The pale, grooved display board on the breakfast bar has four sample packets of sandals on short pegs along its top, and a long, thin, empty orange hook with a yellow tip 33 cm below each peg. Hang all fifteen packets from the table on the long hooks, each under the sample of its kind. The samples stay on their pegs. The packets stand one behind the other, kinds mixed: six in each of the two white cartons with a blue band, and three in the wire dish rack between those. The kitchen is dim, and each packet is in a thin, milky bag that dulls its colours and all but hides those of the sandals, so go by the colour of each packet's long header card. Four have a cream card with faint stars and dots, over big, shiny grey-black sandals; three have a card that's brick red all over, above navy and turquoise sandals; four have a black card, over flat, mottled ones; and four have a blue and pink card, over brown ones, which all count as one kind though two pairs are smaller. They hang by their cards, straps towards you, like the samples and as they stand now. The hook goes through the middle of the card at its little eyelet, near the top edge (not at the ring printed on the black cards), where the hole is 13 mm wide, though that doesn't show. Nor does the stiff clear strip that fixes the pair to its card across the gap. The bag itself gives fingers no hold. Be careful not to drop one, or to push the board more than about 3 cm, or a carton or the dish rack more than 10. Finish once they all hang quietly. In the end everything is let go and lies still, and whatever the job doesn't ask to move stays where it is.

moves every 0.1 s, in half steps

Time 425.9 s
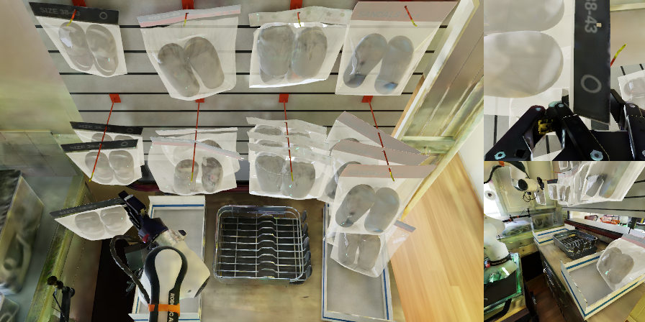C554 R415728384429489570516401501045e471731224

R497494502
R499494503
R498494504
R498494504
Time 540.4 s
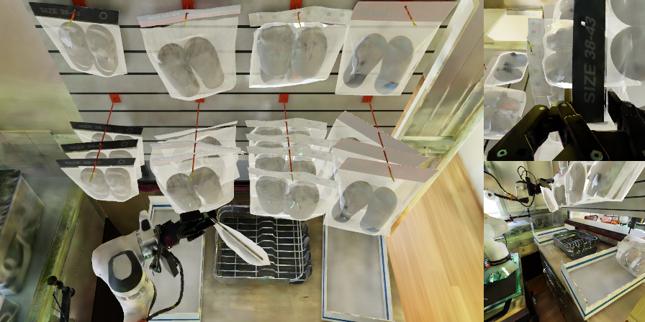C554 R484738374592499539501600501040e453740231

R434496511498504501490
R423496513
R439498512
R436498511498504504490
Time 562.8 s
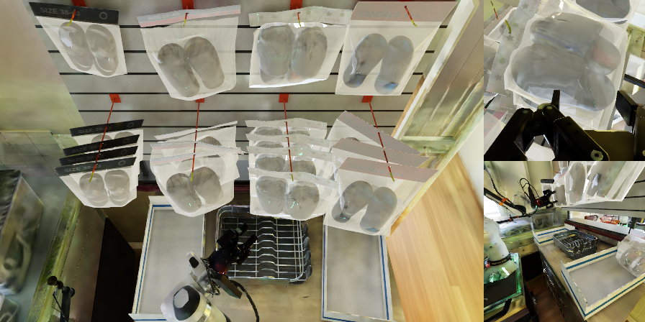C554 R513759373572475565540591491064e493725224

R555510494501500497500
R567514494499500498500
R547506496
R547510499498498501500
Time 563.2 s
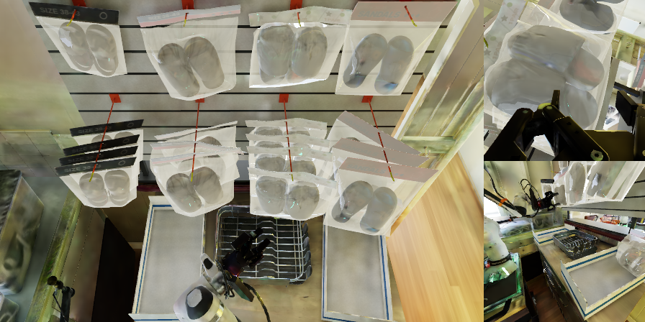C554 R524763371575478563537592489064e493726223

R550516501498498504500
R561524504497498507500
R545514505
R545518507499494506500
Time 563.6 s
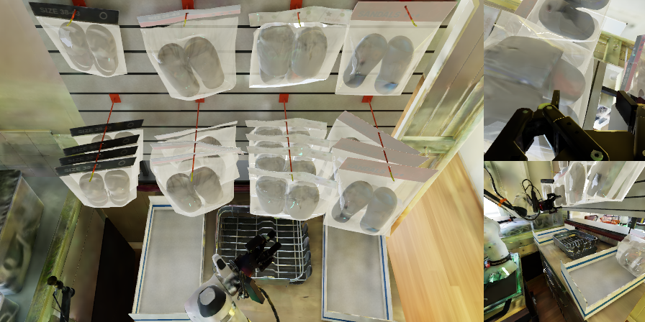C554 R534768371577484562531594486064e494725224

R548526513496492509500
R559534515496492512500
R545522512495494508500
R547524518495494510500
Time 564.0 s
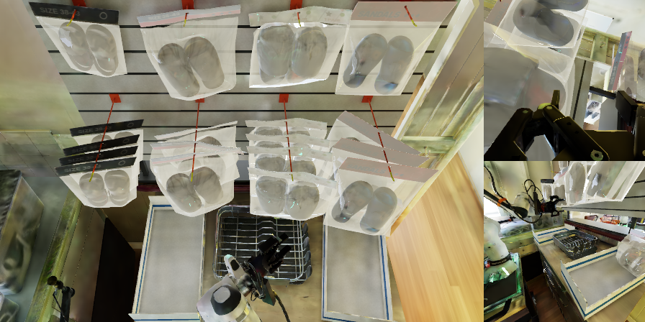C554 R543774371578492562522596485064e495725224

R550528523495492515500
R563534529494490518500
R547520530496492512500
R554516537496492512500
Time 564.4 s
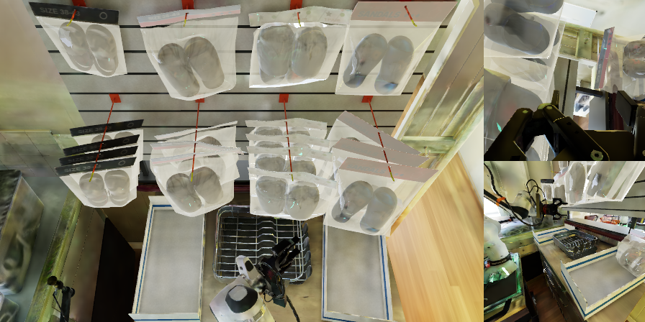C554 R552781371577502564512598483064e497724226

R556514545496490517500
R571516550496488519500
R582512555495488522500
R588510561493488523500
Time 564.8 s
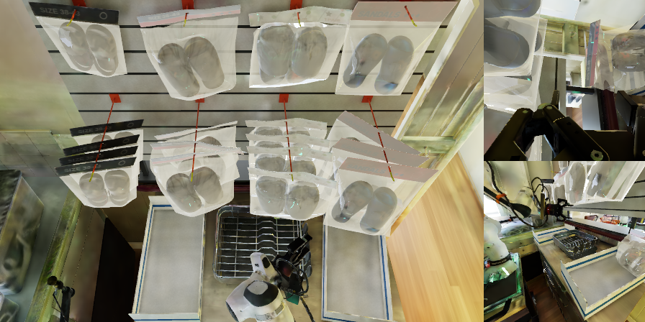C554 R562784375574513566498598482064e500723230

R584506563495488522500
R564502557495488515500
R554502553495488510500
R545500550496490509500
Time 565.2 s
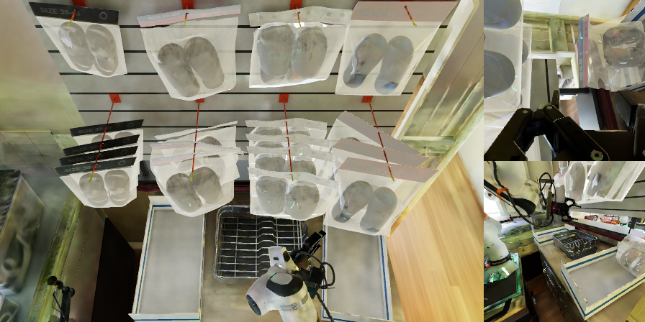C554 R573786379569523568487597481064e504721237

R543498546495490508500
R538496542496490505500
R532496539497490502500
R527496535497492502500
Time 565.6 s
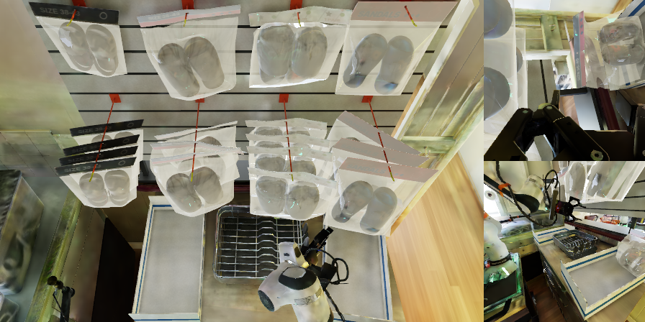C554 R578787382566528570481596480064e506721241

R521496534496492500500
R520496532497492499500
R520496532497492499500
R521496529497492499500
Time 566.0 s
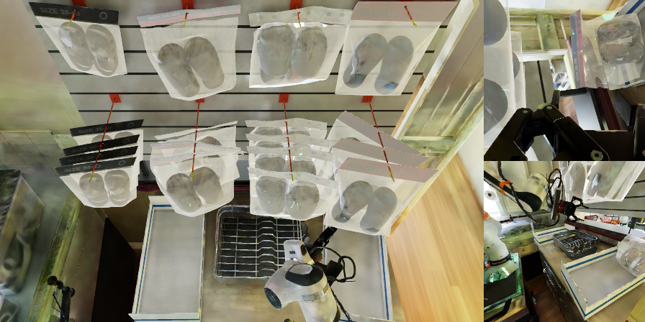C554 R581787383565530570477595480064e507720244

R515494528496492498500
R507494526497492495500
R501492525496492493500
R499494522497492492500
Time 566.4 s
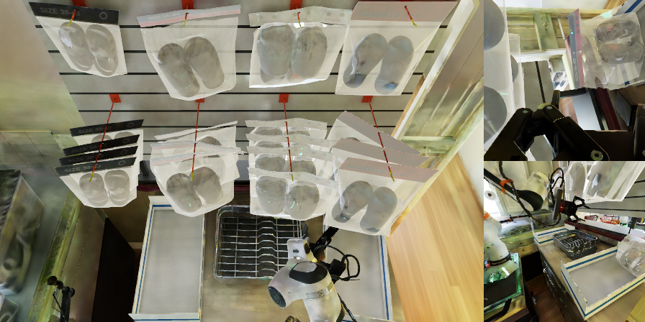C554 R583787384564532570476595479064e508720246

R499492522497494492500
R500492519497494492500
R498494520499494494500
R498496515498496497500
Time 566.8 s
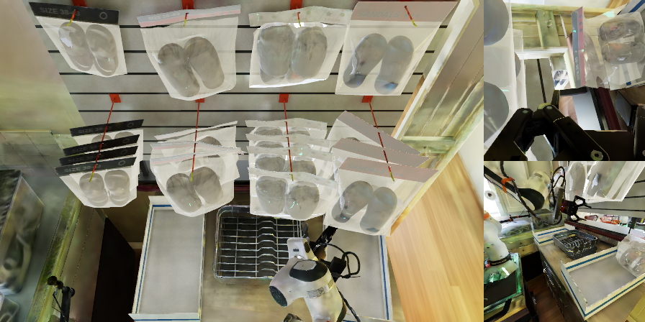C554 R583787386563530571479595478064e508720247

R496498509
R498498504
hold
hold
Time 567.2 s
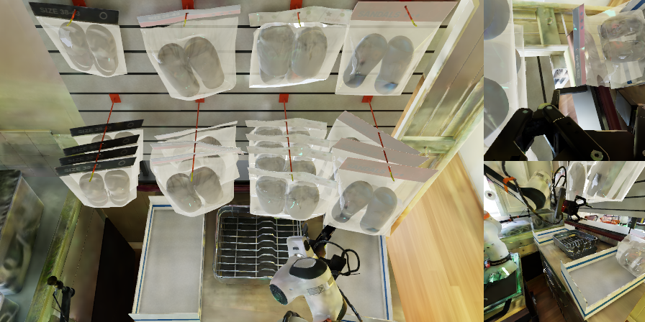C554 R583786387562531572480595477064e509720249

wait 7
R509514518501502497500
R519528538504504495500
R529542562506504494500
R535552582506506491500
R537556597508504490500
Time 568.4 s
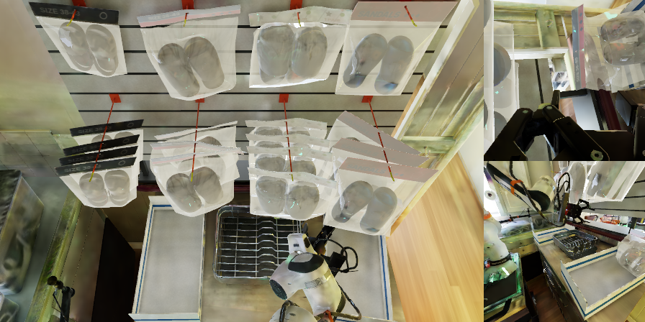C554 R585792392565529571481596479064e510720257

R540556602508504490500
R541556604508504490500
R540554602510504489500
R539552603510504489500
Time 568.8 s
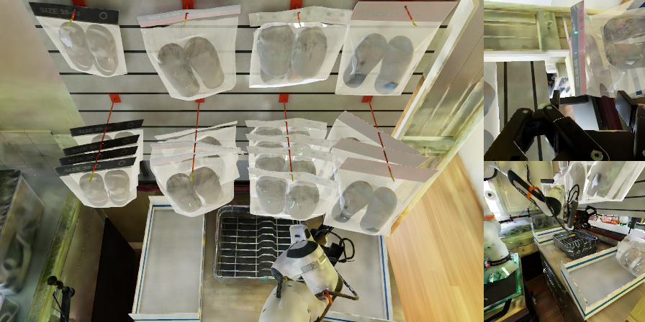C554 R591800404568525569484597481064e513723273

R536552603511502491500
R536552603511502491500
R536552603510502489500
R537552604510502489500
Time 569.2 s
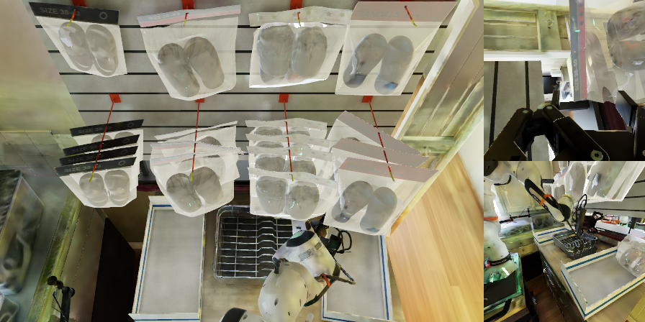C554 R596807416571521568487598484064e515729288

R538552602510502489500
R538552602513502490500
R539554600511504491500
R539552593512504493500
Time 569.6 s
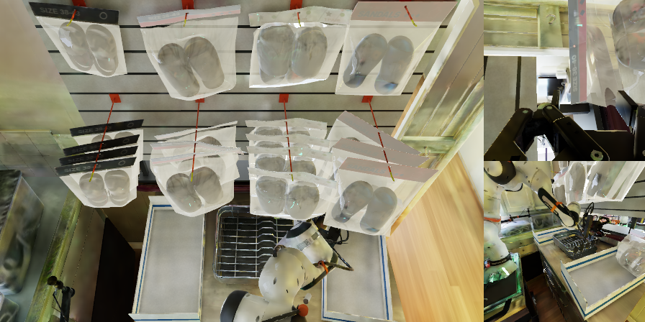C554 R600815428572515567491599487064e516737301

R532540574510504494500
R530534566510504494500
R526528557508504495500
R523524552508502495500
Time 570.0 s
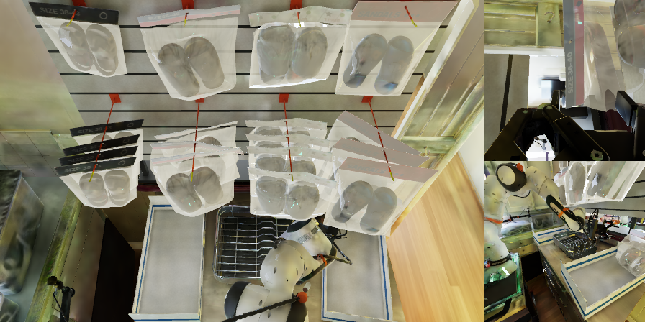C554 R604820436574513566493599490064e518744309

R520522547507502496500
R518520540507502496500
R515516535507502496500
R512514530507502496500
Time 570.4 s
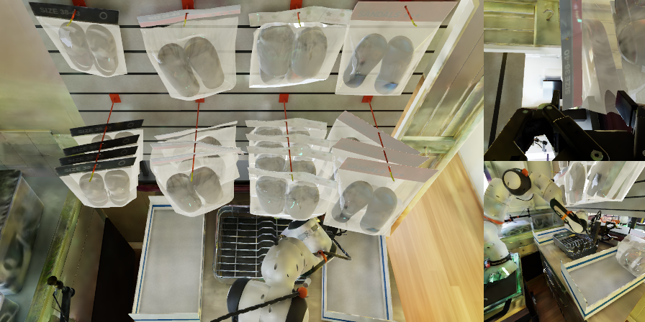C554 R606823440574511566493599491064e520749313

R511512529507502496500
R510512527507502496500
R510512527507502496500
R508510521505502497500
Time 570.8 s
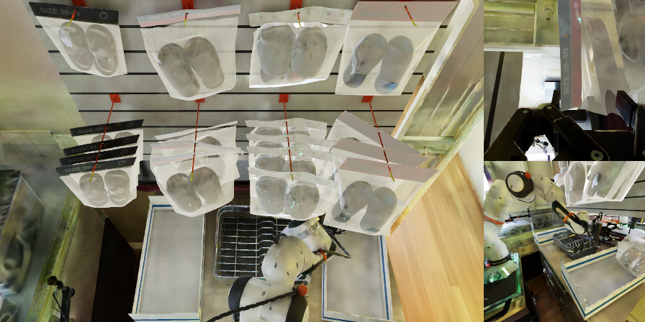C554 R607824443575510566494599492064e520751315

R506508517
R505504511
R504502510
R503502508
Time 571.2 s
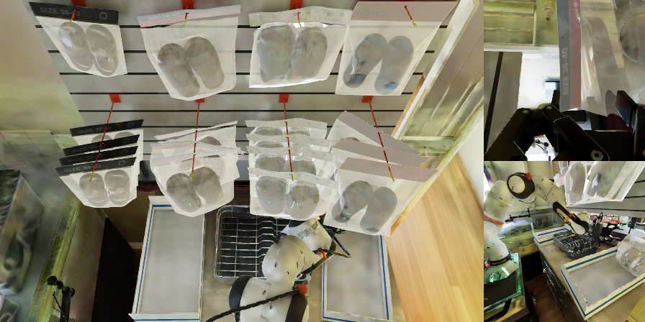C554 R607824444575510566494600492064e521753316

R503504508
R501504506
R500504504
hold
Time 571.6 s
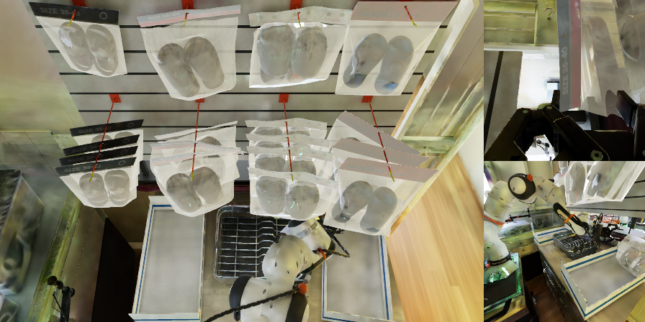C554 R607825445575508565495600493064e521754316

hold
hold
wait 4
R509494511496504500505
R519486526492508503505
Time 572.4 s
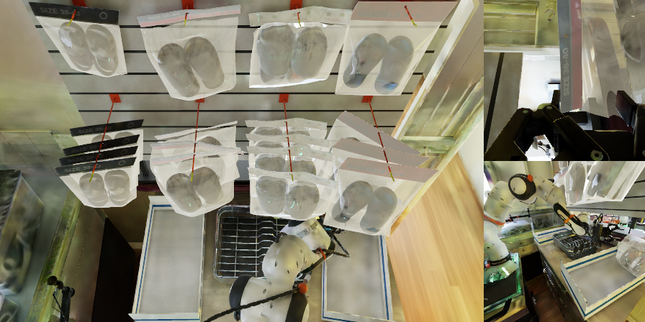C554 R608824445576508564494600494066e521754317

R533480545485512502505
R542478563479512504500
R549486571480508503500
R553496573485504502500
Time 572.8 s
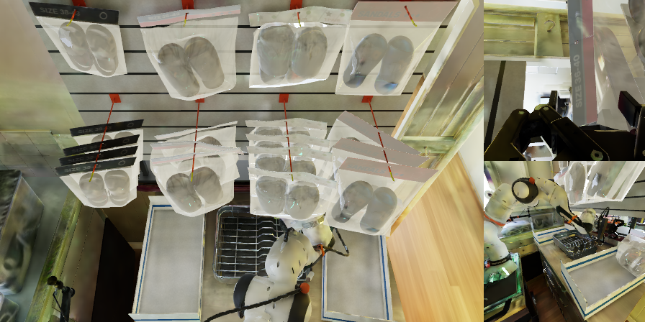C554 R614820451582514556491599489069e525760319

R554510568488498500500
R550518561492496498500
R537518552494494499500
R527514547494492499500
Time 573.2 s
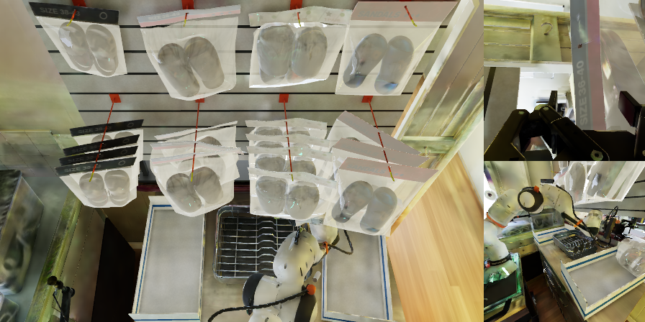C554 R622821456583516554490599487069e531770322

R519510542494492499500
R514506538496492498500
R512504535496492498500
R506504529496494498500
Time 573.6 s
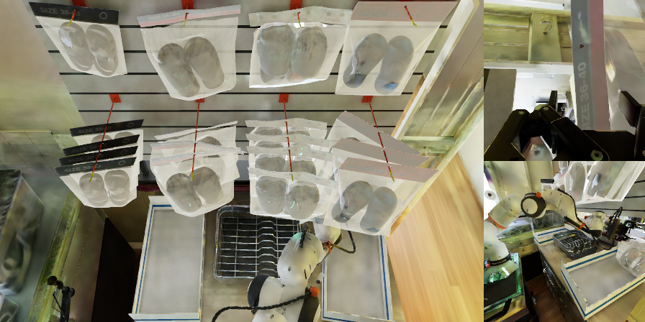C554 R626822459582516554490599487069e534776324

R503506527494494499500
R503506527494494499500
R504506526493492497500
R503506524493492497500
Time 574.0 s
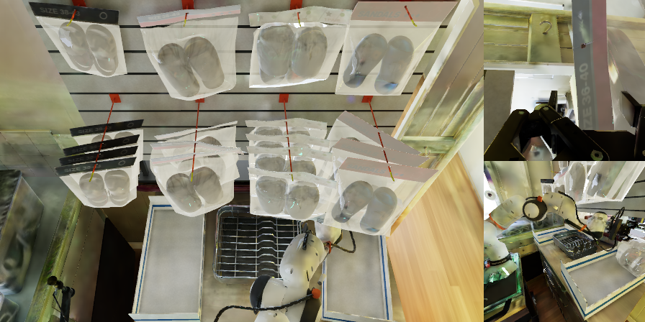C554 R628822461583516554490599487069e536780324

R499506522494492499500
R496504519496492498500
R490502518496492498500
R488502515494492499500
